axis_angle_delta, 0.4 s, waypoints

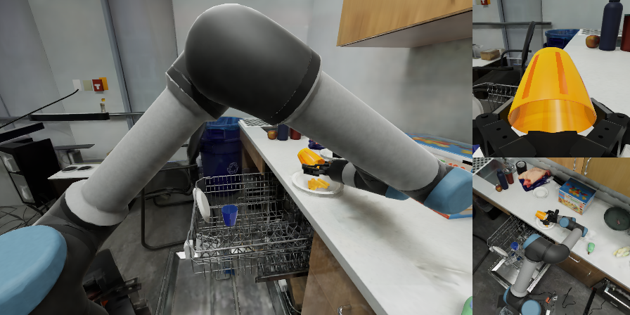R 752 -46 946, 33 92 -20, 94 -34 -1, 72. Camera 93 -335 1234, 64 68 -36, 73 -69 -1

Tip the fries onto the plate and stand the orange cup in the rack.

position: -0.9 1.8 4.4; rotation: -0.96 0.27 0.05 21.8; gripper: 3.2
